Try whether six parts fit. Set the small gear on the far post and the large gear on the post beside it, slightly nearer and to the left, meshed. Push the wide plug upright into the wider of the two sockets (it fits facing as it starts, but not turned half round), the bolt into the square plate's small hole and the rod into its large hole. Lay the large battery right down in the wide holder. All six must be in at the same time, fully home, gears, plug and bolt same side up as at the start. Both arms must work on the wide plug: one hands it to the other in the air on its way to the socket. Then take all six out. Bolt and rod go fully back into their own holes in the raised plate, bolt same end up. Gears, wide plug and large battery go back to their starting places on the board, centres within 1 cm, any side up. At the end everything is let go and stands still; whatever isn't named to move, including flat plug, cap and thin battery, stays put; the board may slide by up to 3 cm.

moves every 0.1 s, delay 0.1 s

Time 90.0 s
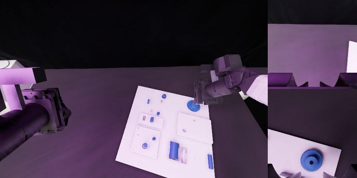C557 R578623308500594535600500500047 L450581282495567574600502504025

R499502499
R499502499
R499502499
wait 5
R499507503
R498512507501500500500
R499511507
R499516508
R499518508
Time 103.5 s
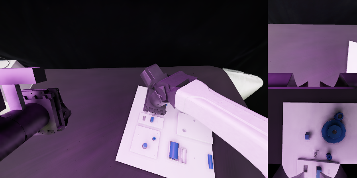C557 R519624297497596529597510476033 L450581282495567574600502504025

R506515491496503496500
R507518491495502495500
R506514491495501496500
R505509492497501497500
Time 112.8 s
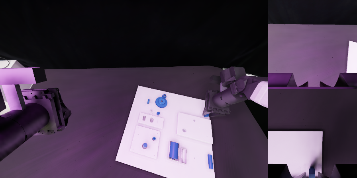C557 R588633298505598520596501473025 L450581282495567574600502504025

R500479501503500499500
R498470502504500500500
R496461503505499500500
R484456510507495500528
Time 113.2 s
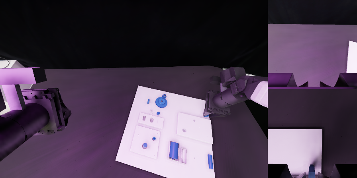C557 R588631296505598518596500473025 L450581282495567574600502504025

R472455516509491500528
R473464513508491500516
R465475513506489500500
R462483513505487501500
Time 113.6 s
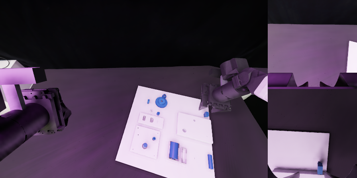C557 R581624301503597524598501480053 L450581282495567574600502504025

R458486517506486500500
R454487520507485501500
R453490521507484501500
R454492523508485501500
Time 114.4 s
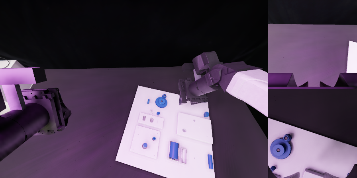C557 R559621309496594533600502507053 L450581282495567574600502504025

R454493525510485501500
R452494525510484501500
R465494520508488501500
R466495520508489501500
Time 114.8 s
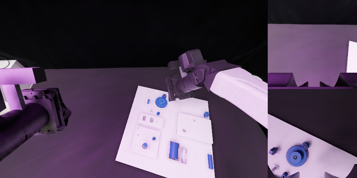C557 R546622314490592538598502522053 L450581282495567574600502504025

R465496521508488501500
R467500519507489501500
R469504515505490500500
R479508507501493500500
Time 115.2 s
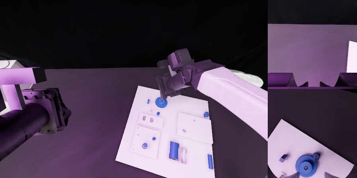C557 R538624318486590540595500531053 L450581282495567574600502504025

R488511504499496499500
R494511502498498499500
R495509500498498499500
R495506500
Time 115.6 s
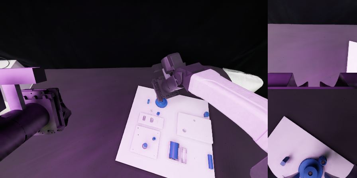C557 R537629318487592537594500533053 L450581282495567574600502504025

R495504500499499500500
R495504499498499500500
R496506497
R496506497498499499500
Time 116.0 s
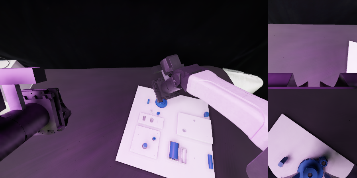C557 R537631317488593535594500533053 L450581282495567574600502504025

R496504496498499500500
R496504496497499499500
R496504496
R496503496
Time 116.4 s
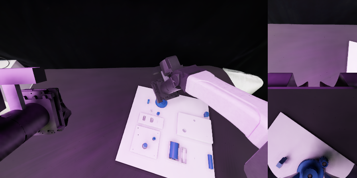C557 R537633317488593533594500533053 L450581282495567574600502504025

R496499497
R496498498
R496498499
R496498499
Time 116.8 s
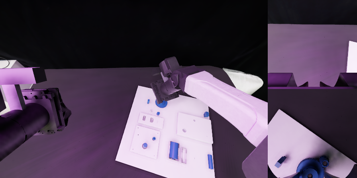C557 R537633316489594532594500534053 L450581282495567574600502504025

R497498500
R498499500
hold
hold
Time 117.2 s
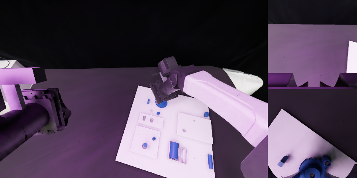C557 R536633316488594532594500534053 L450581282495567574600502504025

hold
R500500501501500501460
R500500501501500501460
R500500501501500501461
R501500501501500500471
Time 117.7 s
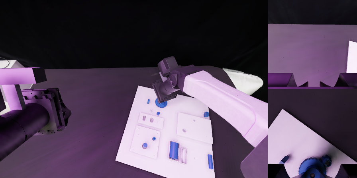C557 R536633316488594532594500534030 L450581282495567574600502504025

R501500501501500500471
R501500501501500500471
R500490502503500501490
R500480503505500502490
R500473504506500502490
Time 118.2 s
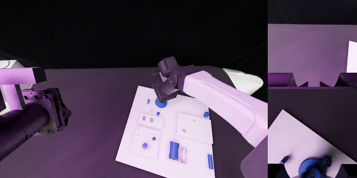C557 R536632316488594532594500534030 L450581282495567574600502504025

R499466504507500503490
R502460505508501503490
R504456505509502503490
R518459504509505503490
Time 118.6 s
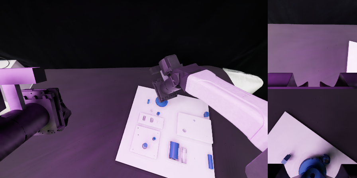C557 R536628316487593535594500534030 L450581282495567574600502504025

R531464502508508502490
R532475500505508501490
R539484499503510501490
R540490497502510500490
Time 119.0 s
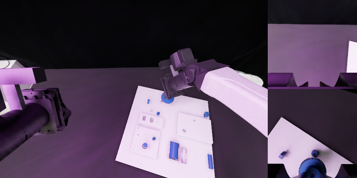C557 R545621317488590541596500528030 L450581282495567574600502504025

R544492494502511500490
R546490495503512500490
R547489498504512501490
R546489499504512501490
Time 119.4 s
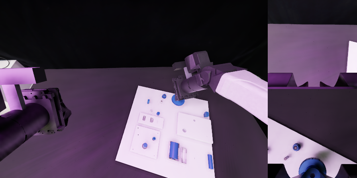C557 R559623314493591540599500517030 L450581282495567574600502504025

R545492499504512500490
R542495497503511500490
R535496497503509500490
R525500497501506500490
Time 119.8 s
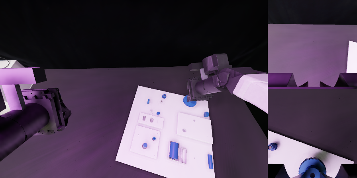C557 R573626313498592540600500504030 L450581282495567574600502504025

R515503498500504500490
R509504498499502500490
R506506498
R505509496498501500490
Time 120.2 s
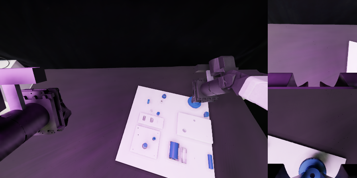C557 R576627313499592540600500501030 L450581282495567574600502504025

R504511495497501500490
R504511495496501500490
R503512496496501500490
R503513495495501500490
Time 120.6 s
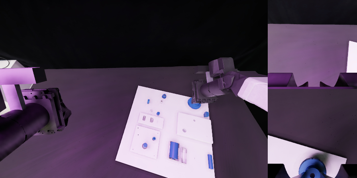C557 R577629312499592538600500501030 L450581282495567574600502504025

R503511495496501500490
R503509495496501500490
R503507495497501500490
R503506496497501500490
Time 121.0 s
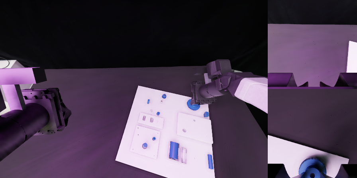C557 R577631312499593537600500501030 L450581282495567574600502504025

R503506496497501500490
R503505496497501500490
R503504496
R503503496
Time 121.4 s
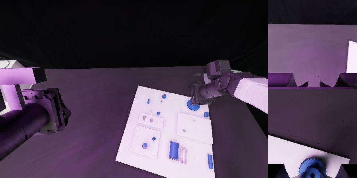C557 R577632312499593536600500501030 L450581282495567574600502504025

R503503496
R502502497
R501501497
R500500498
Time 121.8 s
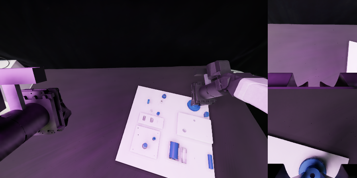C557 R577632311500594535600500500030 L450581282495567574600502504025

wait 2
R500499499499500500516
R500499499499500500516
R500498499500500500516
R500497502
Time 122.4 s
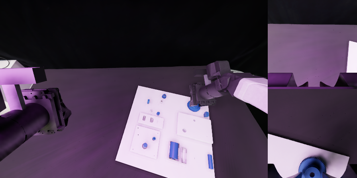C557 R577633309500595532600500500046 L450581282495567574600502504025

R500486505504500500500
R500476507506500500500
R495468508507499500500
R491460511508498500500
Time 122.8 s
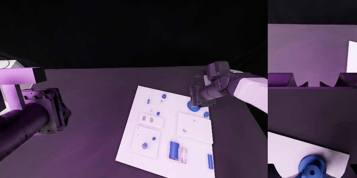C557 R577632309500595531600500500045 L450581282495567574600502504025

R478463517508495500500
R466468522508493500500
R463477520507492500500
R460485519505492501500
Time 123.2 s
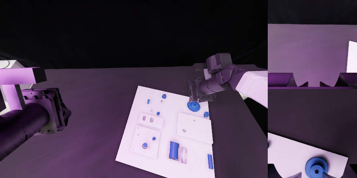C557 R570623314497593537600500507045 L450581282495567574600502504025

R462493517503492501500
R461495519503492501500
R457494521505492501492
R453492522506491501492
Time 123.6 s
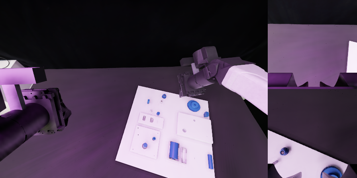C557 R559622320494592539599500515040 L450581282495567574600502504025

R459493520506492501500
R462496520505493501500
R464498519505493501500
R474499514504495501500
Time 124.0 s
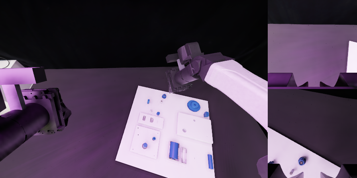C557 R547621326489590542597500524036 L450581282495567574600502504025

R478502509502496500500
R481505507501496500500
R486510506500497500500
R490515501498498499500
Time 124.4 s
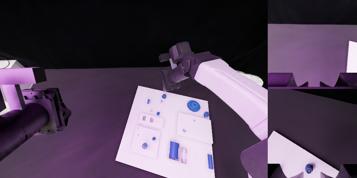C557 R542624328488590541596500527036 L450581282495567574600502504025

R494516498497499499500
R495514498497499499500
R495510499
R495507499499499500500
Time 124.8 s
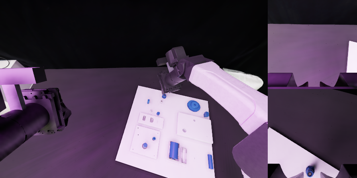C557 R542629326489593536596500527036 L450581282495567574600502504025

R495505499499499500500
R495507498
R495508498499499500500
R495507499499499500500
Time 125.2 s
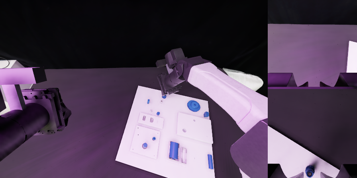C557 R543631326490593534596500527036 L450581282495567574600502504025

R495507498
R495506498
R495504499
R495503499
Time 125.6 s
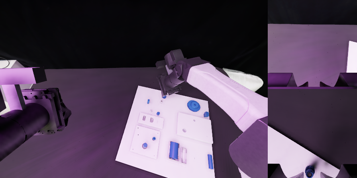C557 R543632325490594533596500527036 L450581282495567574600502504025

R495503499
R495503499
R495503499
R495502500
R495500502
R496499503
R498499503
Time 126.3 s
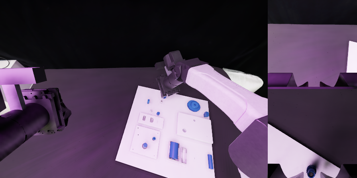C557 R542633324490594533596500528036 L450581282495567574600502504025

R499499502
R500498502
R500498501
hold
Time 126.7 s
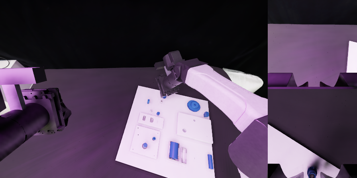C557 R541633325490594533596501528036 L450581282495567574600502504025

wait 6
R500499501500500499464
R500499501500500499464
R500498501500500500478
R501499501500500499488
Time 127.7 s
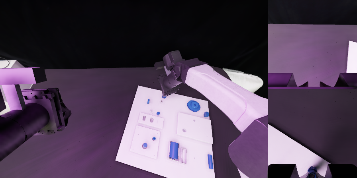C557 R541633325489594533596501528013 L450581282495567574600502504025

R501500501500500499488
R501500500500500499488
R500491502502500501490
R499480503505500501490
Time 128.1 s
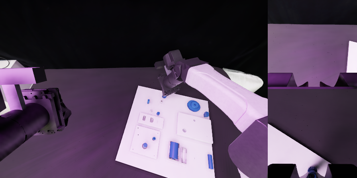C557 R541632325489594533596501528013 L450581282495567574600502504025

R498472504506500502490
R498465505508500503490
R503458502510501503490
R508453498511502503490
R520460489510505503490
R529474481508506502490
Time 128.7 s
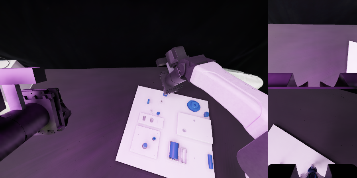C557 R542623323488591539596501528013 L450581282495567574600502504025

R535488476505508501490
R538497476503509501490
R536499477504508501490
R534499477505508501490
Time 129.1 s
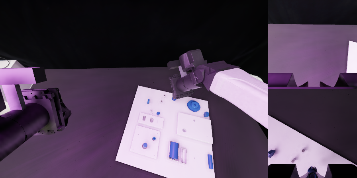C557 R553624314491592539598501522013 L450581282495567574600502504025

R524494485506506501490
R520496489505505501490
R517499492505504501490
R515501490503503501490
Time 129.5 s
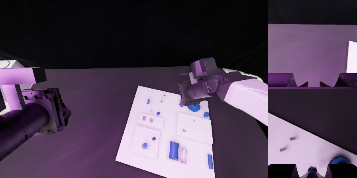C557 R559625308492591541599501517013 L450581282495567574600502504025

R512505491500503500490
R507506496500502500490
R504507497500501500490
R504511496498501500490
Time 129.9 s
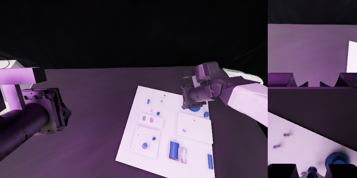C557 R562627307493591540599501515013 L450581282495567574600502504025

R504512494
R504514493496501499490
R504516492496501499490
R504517492495501499490
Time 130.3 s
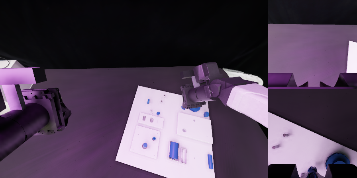C557 R562628306493592539599501515013 L450581282495567574600502504025

R504515492496501500490
R504514492496501500490
R504511492497501500490
R504510493
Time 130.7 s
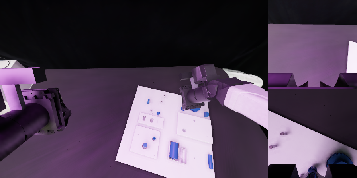C557 R562630306494593537599501515013 L450581282495567574600502504025

R504509493
R504509493
R505509493
R504509493
R504507495
R503503498
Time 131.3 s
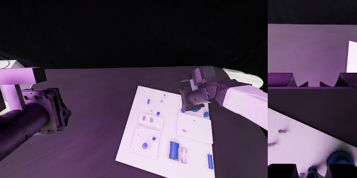C557 R562632304494594535599501515013 L450581282495567574600502504025

hold
hold
hold
hold
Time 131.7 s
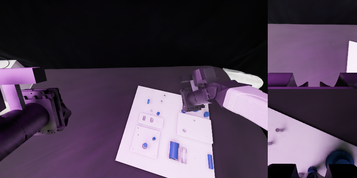C557 R563633304494594535599501514013 L450581282495567574600502504025

hold
R500499500500500500516
R500498500500500500516
R500498500500500500516
R500498500
R500488500502500500500
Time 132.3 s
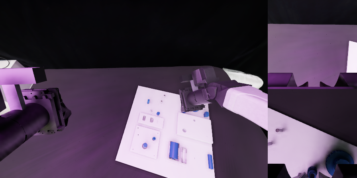C557 R563633304494594535599501514028 L450581282495567574600502504025

R500478501503500500500
R496469497504499501500
R492461494506497502500
R480458489511494504505
R470461484514490505505
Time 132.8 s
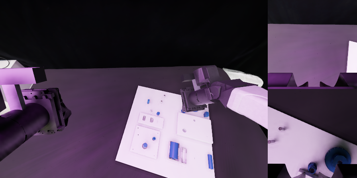C557 R563626303494592538599501514030 L450581282495567574600502504025

R469474482511489505500
R463481483512487506500
R461484486514487506500
R464484486514488506500
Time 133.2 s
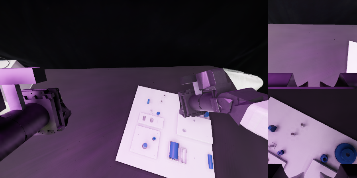C557 R554622295486588545597503525033 L450581282495567574600502504025

R459480487517487507500
R458478489519486509500
R463481490518488508500
R461481488518487508500
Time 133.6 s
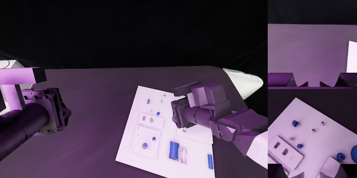C557 R543620288475581553592504538033 L450581282495567574600502504025

R459481488519487508500
R464483490517489508500
R462483489517489508500
R461484489518489509500
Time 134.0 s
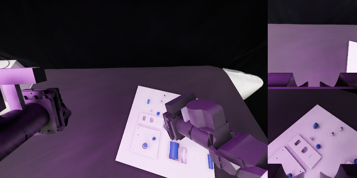C557 R533618282463572559587504550033 L450581282495567574600502504025

R469485492515491507500
R469486491515491507500
R470486493516492507500
R476499492511494504500
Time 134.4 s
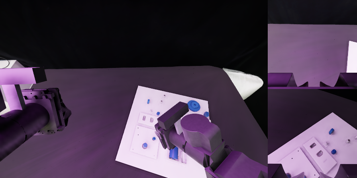C557 R524619277452563562580503560033 L450581282495567574600502504025

R482509493506495501500
R491506500503498500500
R497510502501500498500
R499513499499500497500
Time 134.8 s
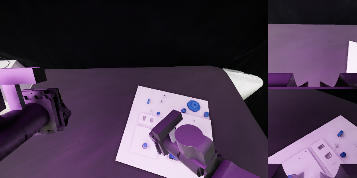C557 R520622274449561561578502563033 L450581282495567574600502504025

R499510499499500497500
R500513497498499496500
R500512496498499496500
R501512496498499496500
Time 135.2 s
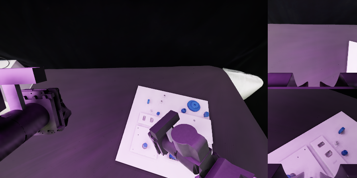C557 R520626274451564559578501563033 L450581282495567574600502504025

R501511495498499497500
R501510495498499497500
R502510494498499496500
R502509495498499497500
